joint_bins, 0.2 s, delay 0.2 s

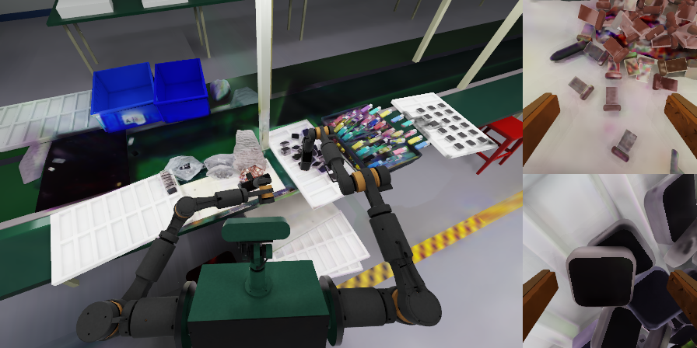R joints 40 97 76 21 10 66 -76, 698 -261 69, 26 -7 -96, 95 -18 27, 65. L joints -39 113 24 -52 -80 79 -102, 593 29 34, 53 24 -82, 41 -91 0, 63. Camera -97 -4 1001, 62 -2 -79, -4 -100 0

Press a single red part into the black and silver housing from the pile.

130 129 128 133 128 125 128 205 129 128 129 128 128 127 128 84
